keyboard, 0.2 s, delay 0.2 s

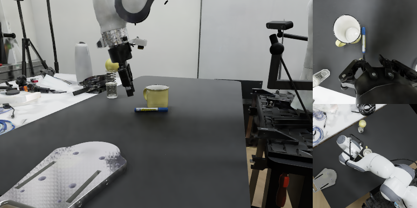R -92 193 779, 24 97 1, 3 0 -100, 54. Camera 283, 0 29 96, 100 0 0

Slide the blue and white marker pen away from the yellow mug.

> d9 f18 w17
